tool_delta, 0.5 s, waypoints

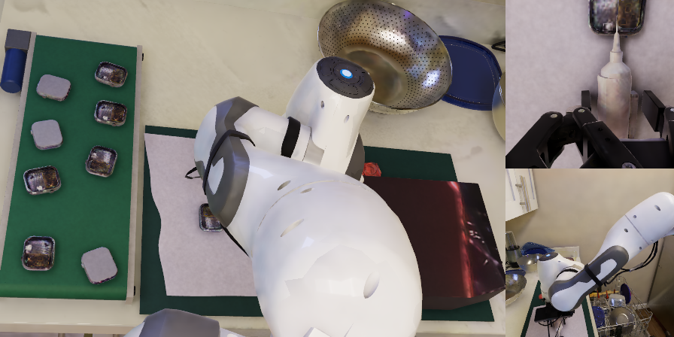R 235 837 457, 0 100 0, -8 0 100, 53. Camera 859, 21 82 53, 97 -25 0

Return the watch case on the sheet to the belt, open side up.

R568496502500500500535
